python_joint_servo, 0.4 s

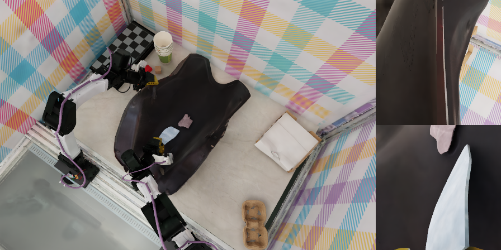R joints 69 110 54 13 57 104, 282 35 98, 93 7 -37, -31 -43 -85, 23. L joints 2 109 79 -16 52 -70, 476 190 176, 45 -77 -45, 51 -20 84, 9. Camera 110 -223 1293, 24 16 -96, 55 -83 0
right.servo_j([1.204, 1.913, 0.941, 0.225, 0.995, 1.820])
right.gripper.move(0.023)
left.servo_j([0.034, 1.902, 1.370, -0.275, 0.912, -1.224])
left.gripper.move(0.009)

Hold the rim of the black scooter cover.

right.servo_j([1.228, 1.497, 0.812, 0.104, 0.875, 1.474])
right.gripper.move(0.024)
left.servo_j([0.021, 1.900, 1.340, -0.244, 0.886, -1.259])
left.gripper.move(0.000)
